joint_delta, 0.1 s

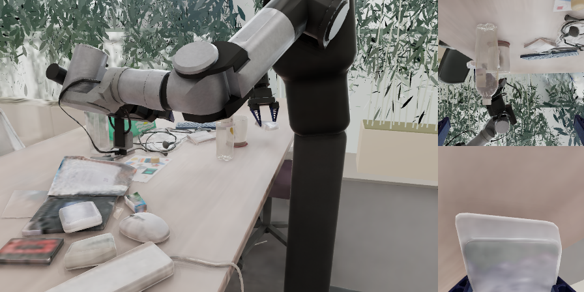R joints -25 -93 54 -90 -118 66 -48, 165 -413 72, -24 30 -92, -78 -63 0, 60. L joints -34 54 -13 -74 117 91 -3, 368 171 215, -8 -85 -53, 100 -10 -1, 103. Camera -87 1016 450, 29 -90 -31, -95 -31 0

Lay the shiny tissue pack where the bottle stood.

R494435482434471511526459
